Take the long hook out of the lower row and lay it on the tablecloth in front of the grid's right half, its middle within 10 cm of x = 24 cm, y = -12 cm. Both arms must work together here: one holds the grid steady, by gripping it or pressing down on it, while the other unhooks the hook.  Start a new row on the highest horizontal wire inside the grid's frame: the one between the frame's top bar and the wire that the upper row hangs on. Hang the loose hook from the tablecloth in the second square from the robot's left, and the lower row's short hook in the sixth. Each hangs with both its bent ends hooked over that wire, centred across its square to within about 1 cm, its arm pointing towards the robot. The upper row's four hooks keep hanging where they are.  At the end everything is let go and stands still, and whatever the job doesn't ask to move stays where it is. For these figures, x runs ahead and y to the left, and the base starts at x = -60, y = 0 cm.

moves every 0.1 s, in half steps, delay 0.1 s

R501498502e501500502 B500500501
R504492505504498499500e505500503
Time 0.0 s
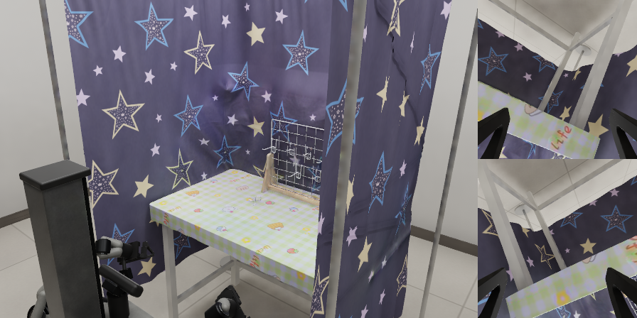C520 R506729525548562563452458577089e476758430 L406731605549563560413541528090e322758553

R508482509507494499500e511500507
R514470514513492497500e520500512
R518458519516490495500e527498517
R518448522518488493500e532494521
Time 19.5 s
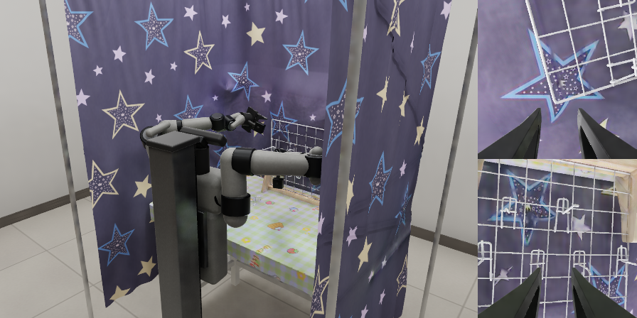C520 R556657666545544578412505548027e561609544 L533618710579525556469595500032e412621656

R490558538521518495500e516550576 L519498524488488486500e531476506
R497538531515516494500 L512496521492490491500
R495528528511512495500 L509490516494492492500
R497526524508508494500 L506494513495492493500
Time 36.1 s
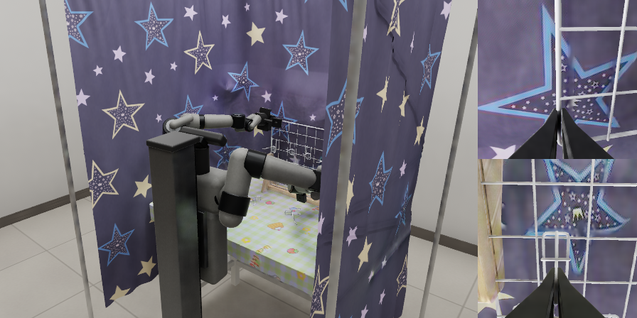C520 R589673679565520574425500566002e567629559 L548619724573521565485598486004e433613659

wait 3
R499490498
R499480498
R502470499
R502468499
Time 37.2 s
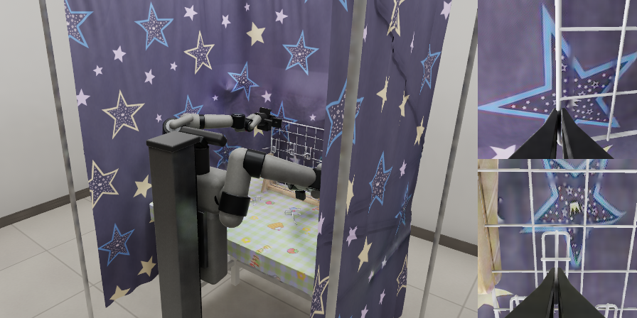C520 R587669678563522574424499565002e567626557 L548619724573521565485598486004e433613659

R477450460497504499498
R490416468494504502498
R500374486497502502498
R508362497497502502498
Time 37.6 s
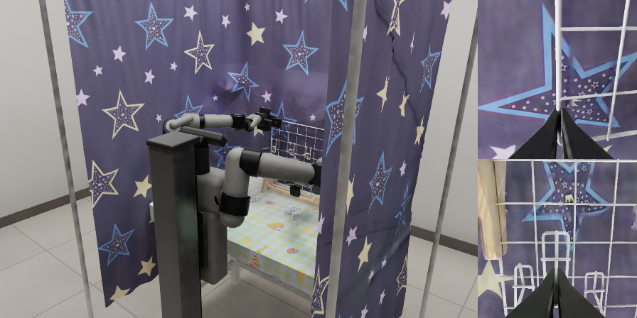C520 R581661672562527574424499565002e565619551 L548619724573521565485598486004e433613659

R504372499492502503498
R500374500492500503498
R512392514497500502498
R527416525498502501498
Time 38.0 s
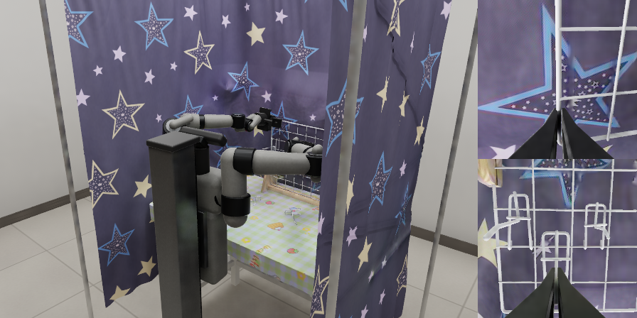C520 R582637673561533572424500565002e562608548 L548619724573521565485598486004e433613659

R522460524
R505488518
R505496514
R511496512
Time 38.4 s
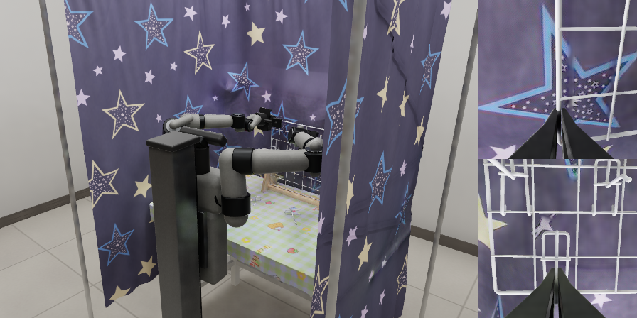C520 R585629676561534571424500565002e561606551 L548619724573521565485598486004e433613659

R510492510
R510490510
R510490510
R505492507
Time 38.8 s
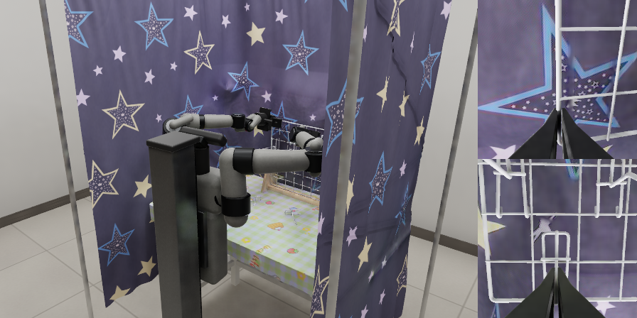C520 R587630679561535571424499565002e562606553 L548619724573521565485598486004e433613659

R501492502
R500490500
R500490500
R502490499
R502490499
R502490499
R502492499
R500494500
R500496500
hold
R502504499
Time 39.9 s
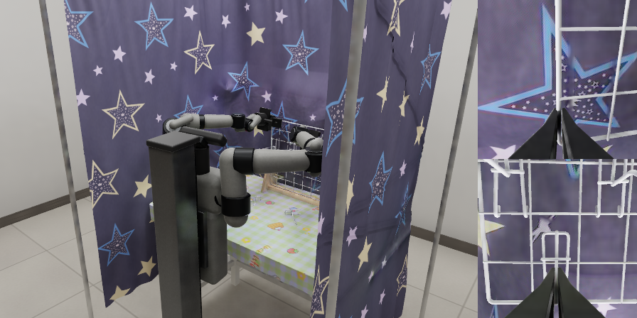C520 R588630679561534571424500565002e562607554 L548619724573521565485598486004e433613659

R501512502503502498498
R501516502
R500524500502502499498
R502524499502502499498
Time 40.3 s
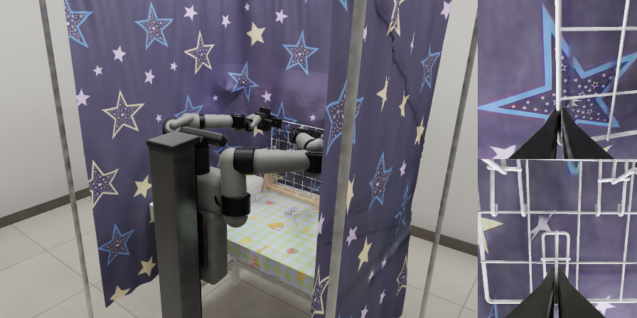C520 R588631680562531572424500565002e562607554 L548619724573521565485598486004e433613659

R502520499503502498498
R502516499
R503518498502504499498
R502516499
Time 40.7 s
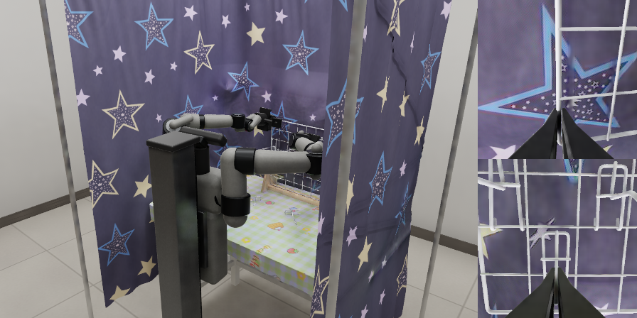C520 R588633680563529572424500565002e563609554 L548619724573521565485598486004e433613659

R503518498
R503512498
R502508499
R502506499
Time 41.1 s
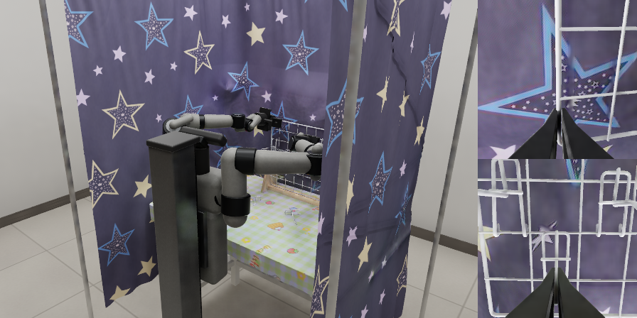C520 R588635680563528572425500566002e563610554 L548619724573521565485598486004e433613659

R502506499
R502506499
hold
hold
